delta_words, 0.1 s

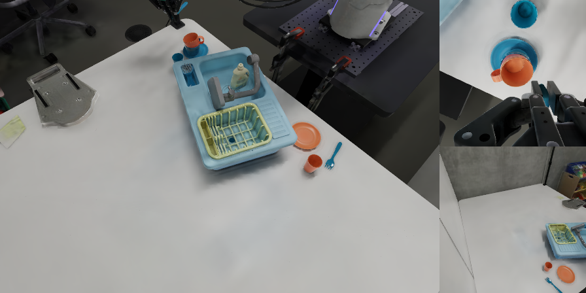R -149 497 736, 17 98 14, -93 11 36, 14. Camera 657, 1 89 46, 100 -1 0

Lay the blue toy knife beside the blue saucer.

R left 37 up 22 away 7 tipaway 4 ccw 4 tipleft 4 close 14
